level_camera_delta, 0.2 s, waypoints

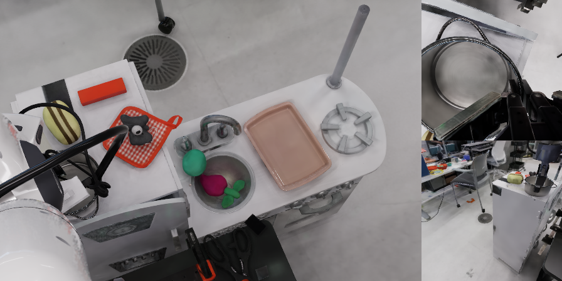R -300 1011 293, 0 100 0, -80 0 -61, 8. Camera 1054, 0 93 38, 100 0 0

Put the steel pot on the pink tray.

R498459508499499500493
